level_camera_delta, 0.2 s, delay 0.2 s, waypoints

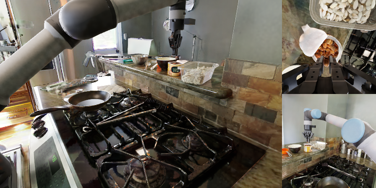R 175 105 885, 0 100 -1, -55 -1 -83, 11. Camera 392, 0 35 94, 100 1 0

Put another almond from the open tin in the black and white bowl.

R492499520499489496489
